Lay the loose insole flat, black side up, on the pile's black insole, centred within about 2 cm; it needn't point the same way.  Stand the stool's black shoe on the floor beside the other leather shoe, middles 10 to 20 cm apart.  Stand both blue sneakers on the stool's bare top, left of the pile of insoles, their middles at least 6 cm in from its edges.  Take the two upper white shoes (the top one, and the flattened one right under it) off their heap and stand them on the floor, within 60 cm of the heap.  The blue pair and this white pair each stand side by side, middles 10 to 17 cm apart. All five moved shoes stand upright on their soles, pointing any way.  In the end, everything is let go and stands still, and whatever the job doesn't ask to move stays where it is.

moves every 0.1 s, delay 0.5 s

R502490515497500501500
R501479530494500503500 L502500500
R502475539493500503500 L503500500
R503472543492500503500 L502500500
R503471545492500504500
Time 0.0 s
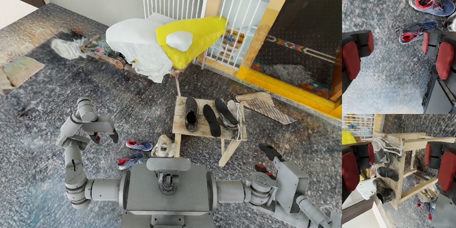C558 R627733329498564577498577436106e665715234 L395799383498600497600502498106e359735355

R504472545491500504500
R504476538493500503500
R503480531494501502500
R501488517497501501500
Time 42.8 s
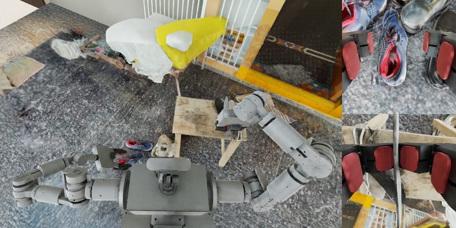C558 R589743375502597522400501503002e621642293 L418864369553582521537500407106e327733300

hold
hold
hold
hold
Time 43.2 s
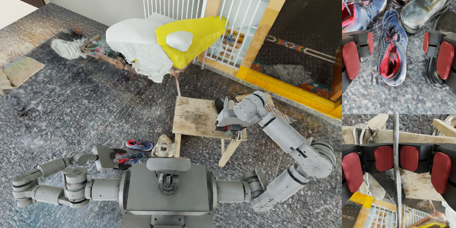C558 R589743375502597522400501503002e621642293 L418864369553582521537500407106e327733300

hold
hold
hold
hold
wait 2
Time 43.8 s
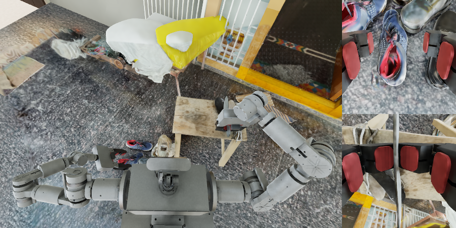C558 R589743375502597522400501503002e620641294 L418864369553582521537500407106e327733300

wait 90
R500503500499500498500e495499504
R502509498497501493500e480498513
R503517495494502487500e462498524
R502522493492503482500e446501532
R500525490492502479500e435507535
R497526487493500478500e433514532
R493525486493499478500e434520528
R491521486495499481500e441523522
R491517487497498486500e455520513
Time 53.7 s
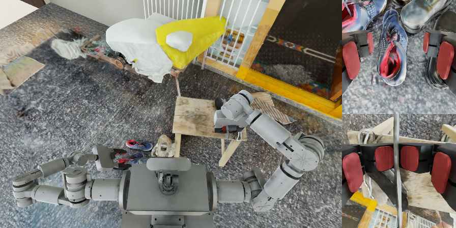C558 R590748373515598515401515504002e610642300 L418864369553582521537500407106e327733300

R494510492498498492500e474513506
R497504497499499497500e489506503
hold
hold
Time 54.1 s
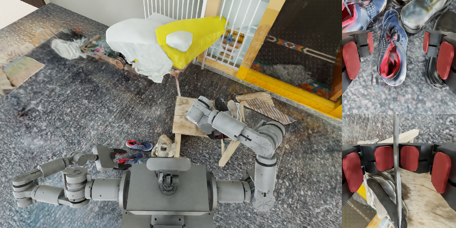C558 R588758368545589505411545502002e584647313 L418864369553582521537500407106e327733300

hold
hold
hold
hold
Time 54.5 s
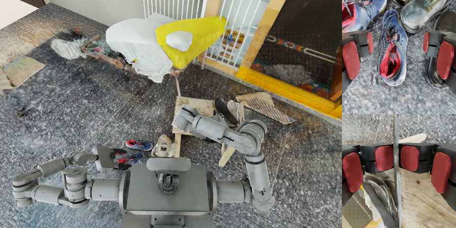C558 R586761366553584504416554499002e573652316 L418864369553582521537500407106e327733300

hold
hold
hold
hold
hold
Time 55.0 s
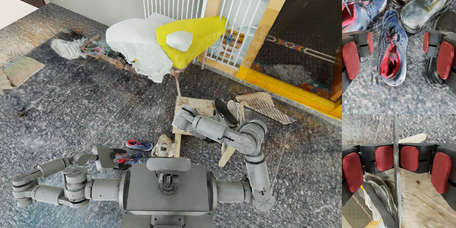C558 R586761366553584504416554499002e573652316 L418864369553582521537500407106e327733300

hold
hold
hold
hold
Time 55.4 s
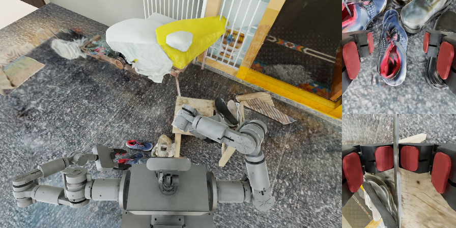C558 R586761366553584504416554499002e573652316 L418864369553582521537500407106e327733300

hold
hold
hold
hold
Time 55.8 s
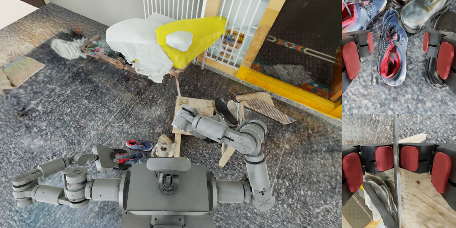C558 R586761366553584504416554499002e573652316 L418864369553582521537500407106e327733300

hold
hold
hold
hold
hold
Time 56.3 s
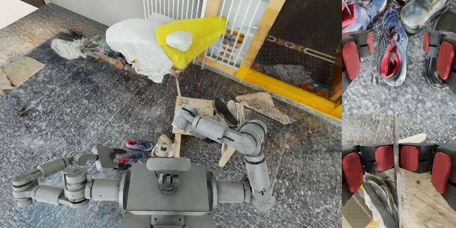C558 R586761366553584504416554499002e573652316 L418864369553582521537500407106e327733300

hold
hold
hold
hold
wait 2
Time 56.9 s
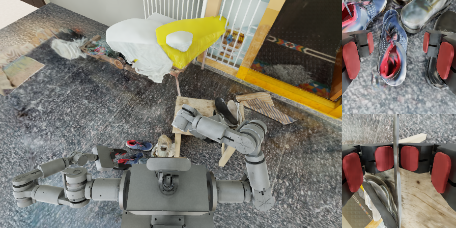C558 R586761366553584504416554499002e573652316 L418864369553582521537500407106e327733300

hold
hold
hold
hold
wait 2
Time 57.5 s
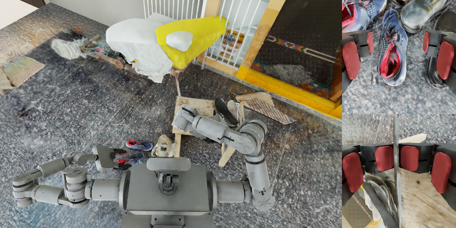C558 R586761366553584504416554499002e573652316 L418864369553582521537500407106e327733300

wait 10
R500500500500500500540
R500500500500500500540
R500500500500500500540
R500500500500500500530
R500500500500500500509
hold
hold
hold
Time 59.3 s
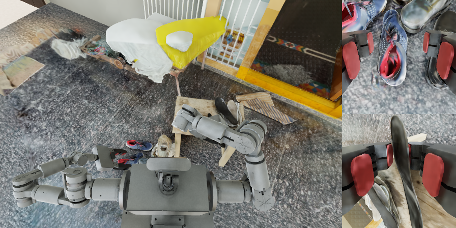C558 R586761366553584504416554499055e573652316 L418864369553582521537500407106e327733300

hold
hold
hold
hold
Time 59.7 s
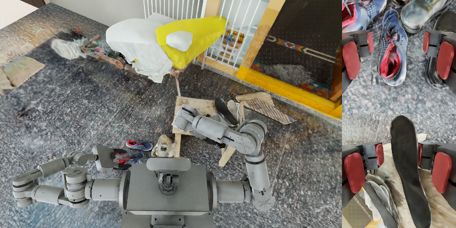C558 R586761366553584504416554499074e573652316 L418864369553582521537500407106e327733300

hold
hold
hold
hold
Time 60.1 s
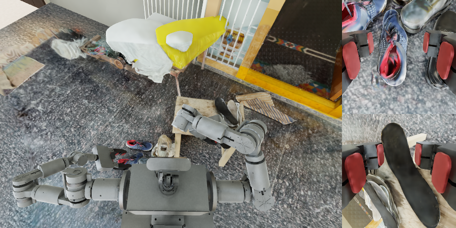C558 R586761366553584504416554499074e573652316 L418864369553582521537500407106e327733300

hold
hold
hold
hold
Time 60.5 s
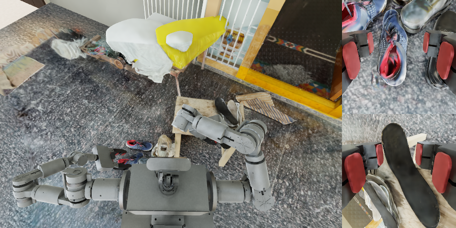C558 R586761366553584504416554499076e573652316 L418864369553582521537500407106e327733300

hold
hold
hold
hold
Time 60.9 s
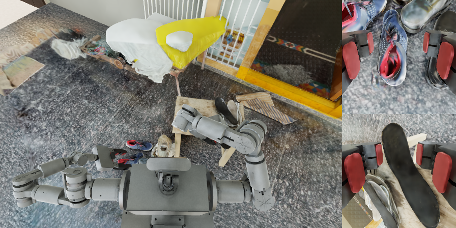C558 R586761366553584504416554499077e573652316 L418864369553582521537500407106e327733300

hold
hold
hold
hold
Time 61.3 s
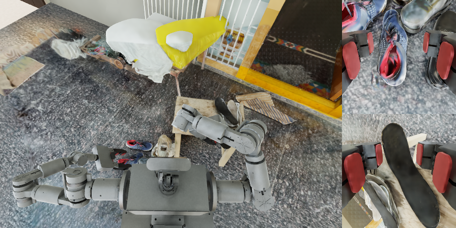C558 R586761366553584504416554499077e573652316 L418864369553582521537500407106e327733300

hold
R500500500500500500505
hold
hold
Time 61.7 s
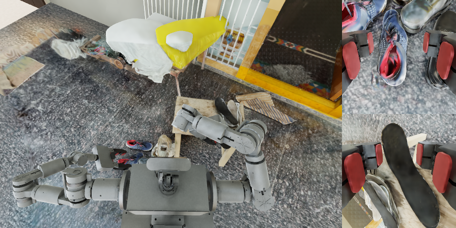C558 R586761366553584504416554499076e573652316 L418864369553582521537500407106e327733300

hold
hold
hold
hold
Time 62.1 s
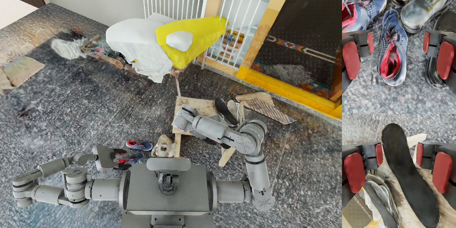C558 R586761366553584504416554499075e573652316 L418864369553582521537500407106e327733300

hold
hold
hold
hold
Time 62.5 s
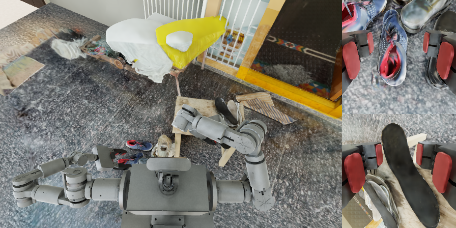C558 R586761366553584504416554499074e573652316 L418864369553582521537500407106e327733300

hold
hold
hold
hold
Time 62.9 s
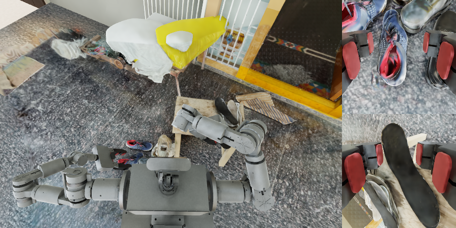C558 R586761366553584504416554499073e573652316 L418864369553582521537500407106e327733300

hold
hold
hold
hold
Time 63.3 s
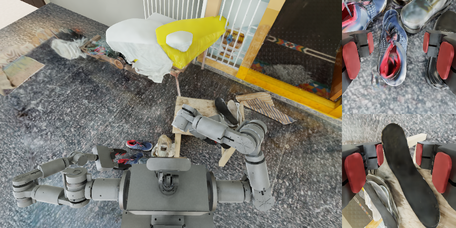C558 R586761366553584504416554499072e573652316 L418864369553582521537500407106e327733300

hold
hold
hold
hold
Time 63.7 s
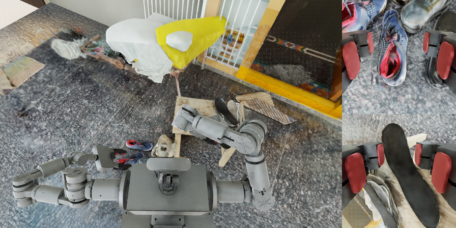C558 R586761366553584504416554499072e573652316 L418864369553582521537500407106e327733300

hold
hold
hold
hold
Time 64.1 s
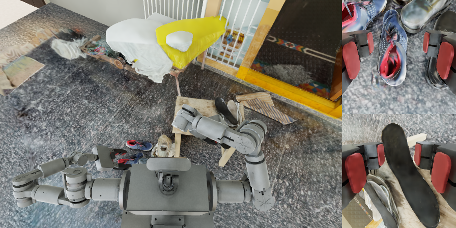C558 R586761366553584504416554499072e573652316 L418864369553582521537500407106e327733300

hold
hold
hold
hold
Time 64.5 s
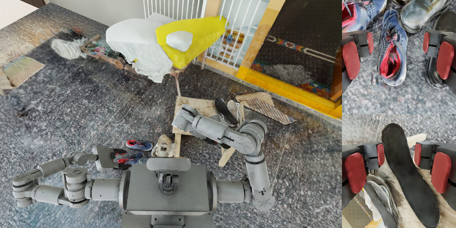C558 R586761366553584504416554499073e573652316 L418864369553582521537500407106e327733300

hold
hold
hold
hold
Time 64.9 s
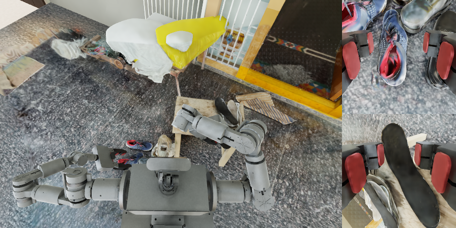C558 R586761366553584504416554499074e573652316 L418864369553582521537500407106e327733300

hold
hold
hold
hold
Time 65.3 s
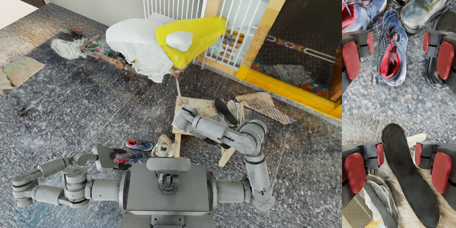C558 R586761366554584504416554499074e573652316 L418864369553582521537500407106e327733300

hold
hold
R500500500500500500505
hold
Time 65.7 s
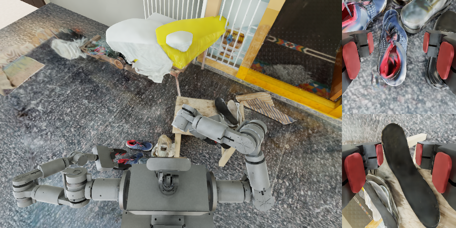C558 R586761366554584504416554499074e573652316 L418864369553582521537500407106e327733300

hold
hold
R500500500500500500505
hold
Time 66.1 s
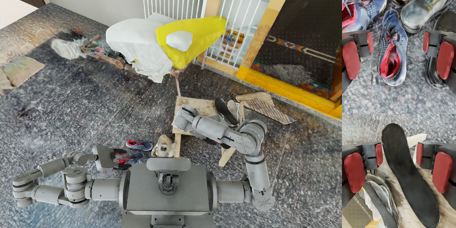C558 R586761366554584504416554499077e573652316 L418864369553582521537500407106e327733300

hold
hold
hold
hold
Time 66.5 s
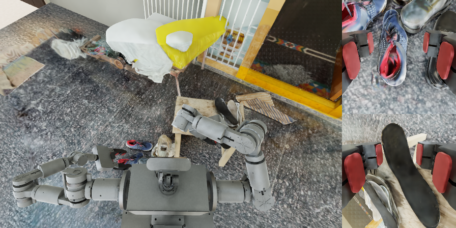C558 R586761366554584504416554499077e573652316 L418864369553582521537500407106e327733300

hold
hold
hold
hold
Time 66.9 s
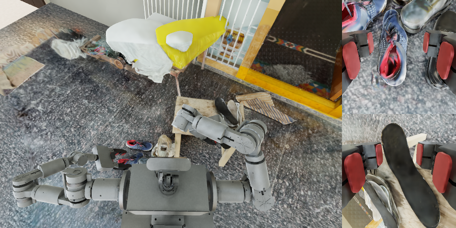C558 R586761366554584504416554499074e573652316 L418864369553582521537500407106e327733300

hold
hold
hold
hold
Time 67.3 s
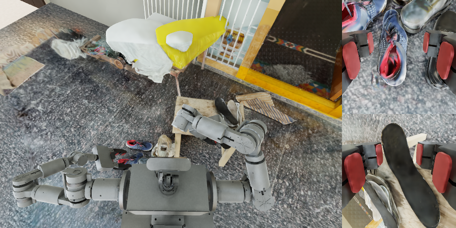C558 R586761366554584504416554499074e573652316 L418864369553582521537500407106e327733300

hold
hold
hold
hold
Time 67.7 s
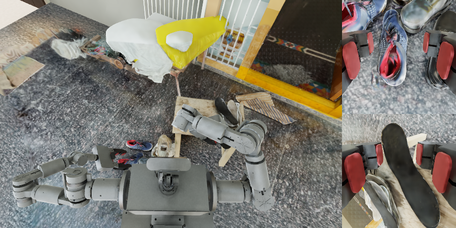C558 R586761366554584504416554499073e573652316 L418864369553582521537500407106e327733300

hold
hold
hold
hold
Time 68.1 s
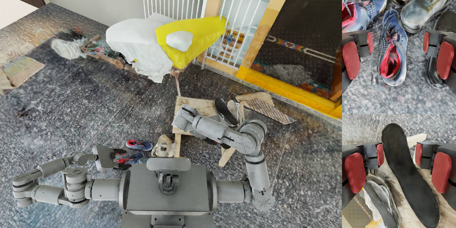C558 R586761366554584504416554499071e573652316 L418864369553582521537500407106e327733300

hold
hold
hold
hold
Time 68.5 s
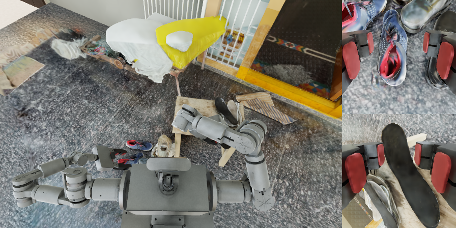C558 R586761366554584504416554499072e573652316 L418864369553582521537500407106e327733300

hold
hold
hold
hold
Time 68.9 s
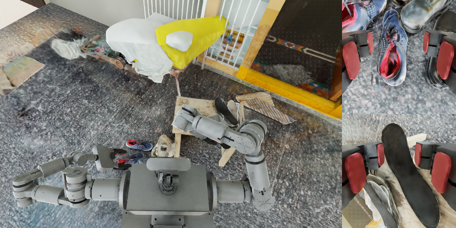C558 R586761366554584504416554499073e573652316 L418864369553582521537500407106e327733300

hold
hold
hold
hold
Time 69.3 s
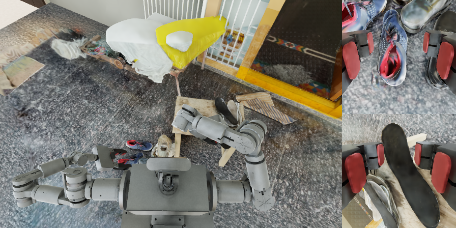C558 R586761366554584504416554499070e573652316 L418864369553582521537500407106e327733300

hold
hold
hold
hold
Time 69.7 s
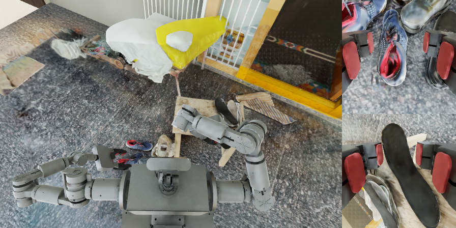C558 R586761366554584504416554499076e573652316 L418864369553582521537500407106e327733300

hold
hold
hold
hold
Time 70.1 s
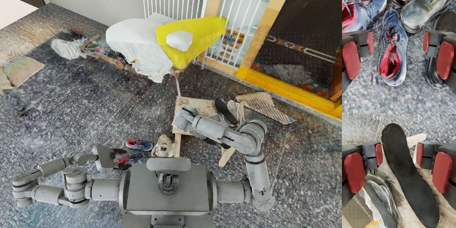C558 R586761366554584504416554499077e573652316 L418864369553582521537500407106e327733300

hold
hold
hold
hold
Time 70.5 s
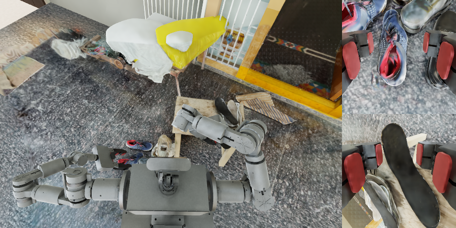C558 R586761366554584504416554499077e573652316 L418864369553582521537500407106e327733300

hold
hold
hold
hold
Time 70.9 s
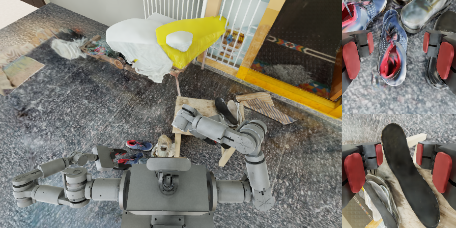C558 R586761366554584504416554499077e573652316 L418864369553582521537500407106e327733300

hold
hold
hold
hold
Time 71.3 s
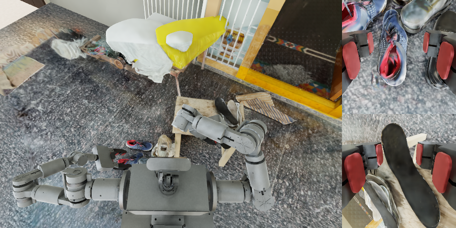C558 R586761366554584504416554499073e573652316 L418864369553582521537500407106e327733300

R500500500500500500505
hold
hold
hold
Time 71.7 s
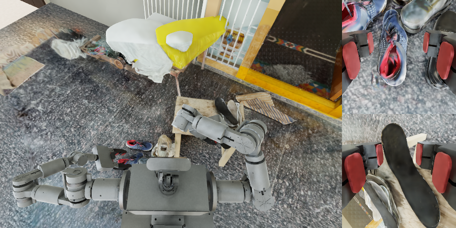C558 R586761366554584504416554499072e573652316 L418864369553582521537500407106e327733300

hold
hold
hold
hold
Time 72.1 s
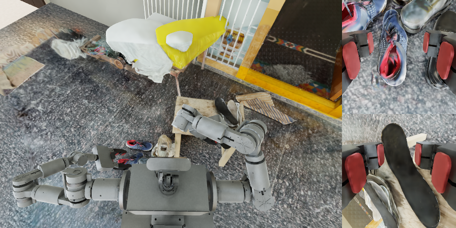C558 R586761366554584504416554499072e573652316 L418864369553582521537500407106e327733300

hold
hold
hold
hold
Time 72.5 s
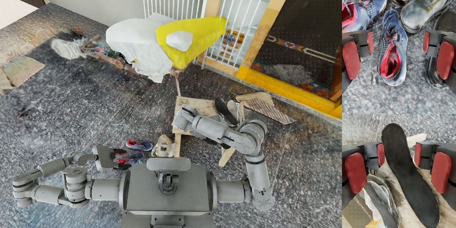C558 R586761366554584504416554499073e573652316 L418864369553582521537500407106e327733300

hold
hold
hold
hold
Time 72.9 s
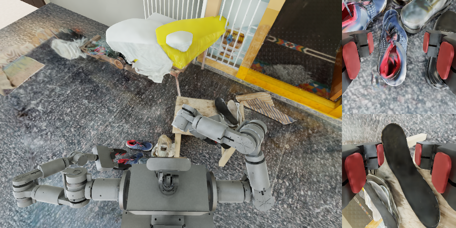C558 R586761366554584504416554499074e573652316 L418864369553582521537500407106e327733300

hold
hold
hold
hold
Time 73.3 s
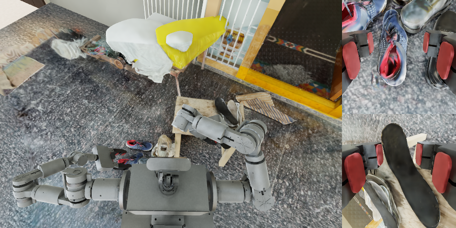C558 R586761366554584504416554499075e573652316 L418864369553582521537500407106e327733300

hold
hold
hold
hold
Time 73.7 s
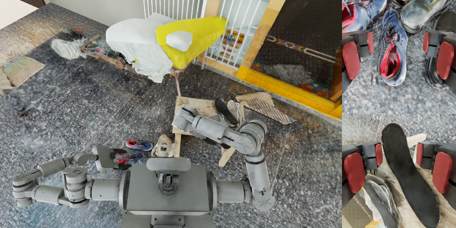C558 R586761366554584504416554499077e573652316 L418864369553582521537500407106e327733300

hold
hold
hold
hold
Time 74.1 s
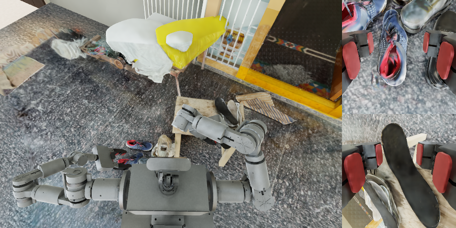C558 R586761366554584504416554499076e573652316 L418864369553582521537500407106e327733300

hold
hold
hold
hold
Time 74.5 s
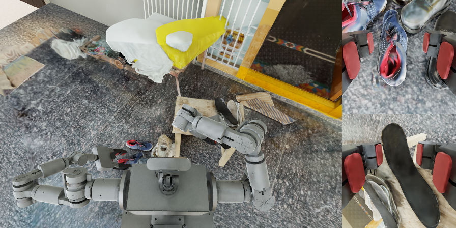C558 R586761366554584504416554499074e573652316 L418864369553582521537500407106e327733300

hold
hold
hold
hold
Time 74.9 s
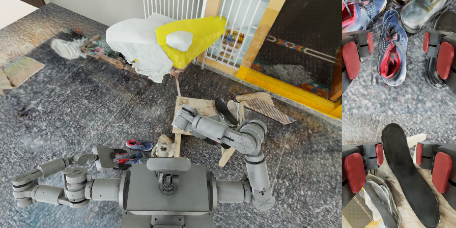C558 R586761366554584504416554499072e573652316 L418864369553582521537500407106e327733300

hold
hold
hold
hold
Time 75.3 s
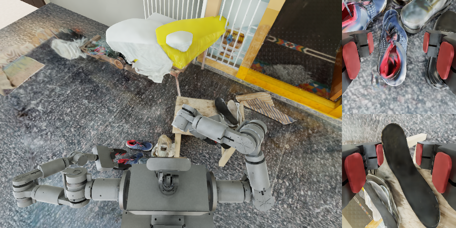C558 R586761366554584504416554499074e573652316 L418864369553582521537500407106e327733300

hold
hold
hold
hold
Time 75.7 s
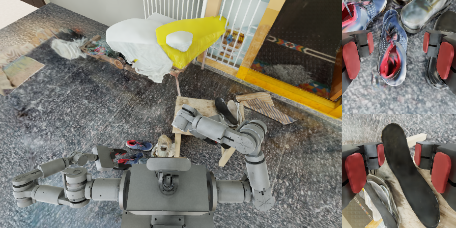C558 R586761366554584504416554499072e573652316 L418864369553582521537500407106e327733300

hold
hold
hold
hold
